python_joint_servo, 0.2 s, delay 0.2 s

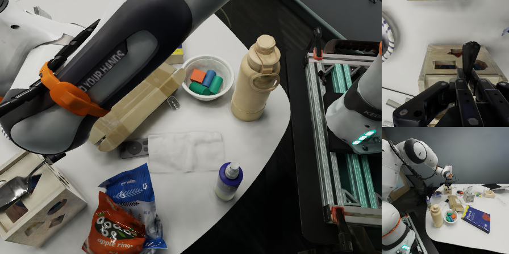R joints 22 36 -8 -94 17 139 -49, 696 211 161, 13 16 -98, -78 62 0, 11. Camera 385 403 727, 4 -46 -89, -99 -10 0
arm.servo_j([0.387, 0.627, -0.139, -1.646, 0.304, 2.424, -0.853])
arm.gripper.move(0.011)

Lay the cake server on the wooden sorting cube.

arm.servo_j([0.387, 0.666, -0.129, -1.625, 0.326, 2.460, -0.865])
arm.gripper.move(0.000)
